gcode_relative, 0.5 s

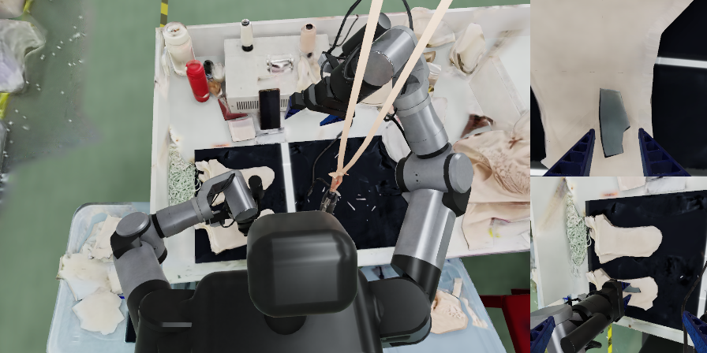R 462 -100 421, 17 47 -86, 3 -88 -48, 103. L 324 68 33, 1 -1 -100, 99 11 1, 38. Camera -27 24 1214, 40 -2 -92, -8 -100 -2

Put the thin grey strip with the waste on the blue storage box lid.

T2 G91 G1 X0.0 Y-0.5 Z-5.0 A0.0 B0.0 C0.0 S38.3
